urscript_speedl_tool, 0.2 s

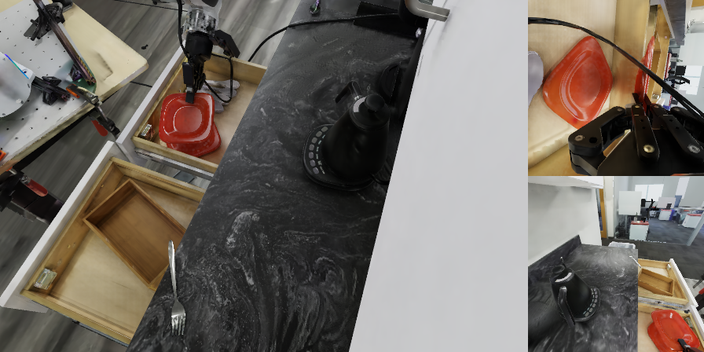R -211 740 610, -17 48 -86, -11 -87 -47, 7. Camera 714, -1 90 45, 100 1 0

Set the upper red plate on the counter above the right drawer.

speedl(in_tool([0.000, 0.000, 0.000, 0.01, -0.02, 0.00]), a=5)
rq_move(255)
